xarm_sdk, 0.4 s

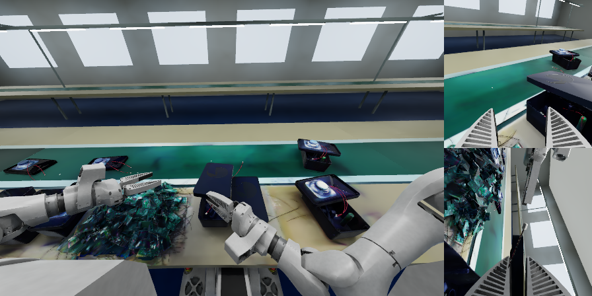R 200 81 216, 66 75 -6, 15 -5 99, 20. L 271 319 242, 68 -65 -35, -65 -75 13, 72. Base. Camera -116 28 654, 83 2 -56, 1 -100 -2
right.set_servo_cartesian([200.1, 81.0, 215.9, 93.5, -8.3, 138.2])
right.set_gripper_position(142)
left.set_servo_cartesian([270.6, 318.9, 242.2, 159.3, -68.0, -21.4])
left.set_gripper_position(513)
base.move(0.0, 0.0, 0.0)

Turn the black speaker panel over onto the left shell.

right.set_servo_cartesian([173.1, 74.9, 169.3, 89.8, 0.8, 142.4])
right.set_gripper_position(0)
left.set_servo_cartesian([270.6, 319.1, 242.2, 159.3, -68.0, -21.4])
left.set_gripper_position(525)
